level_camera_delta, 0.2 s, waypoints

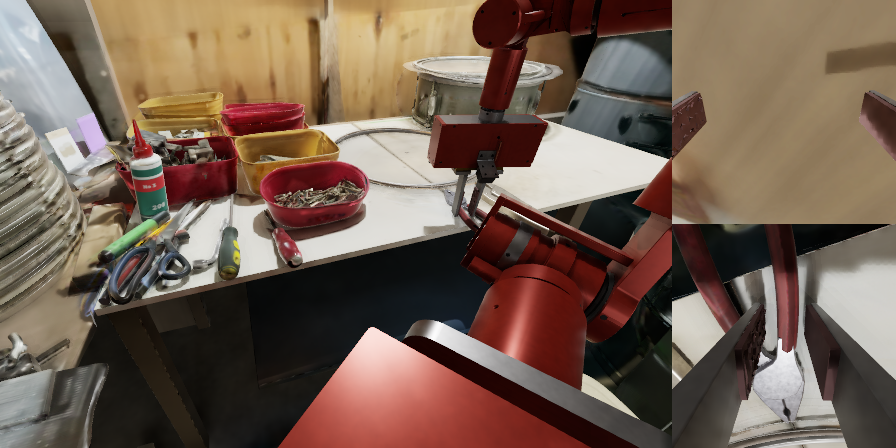R 240 311 515, 0 100 5, -100 0 -3, 23. L -493 234 -291, 2 100 1, -59 2 -81, 94. Base. Head -54 34. Camera 329, 0 56 83, 100 0 0

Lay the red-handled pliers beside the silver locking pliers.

R500491500500500500503 L500500500500500500500 E501500
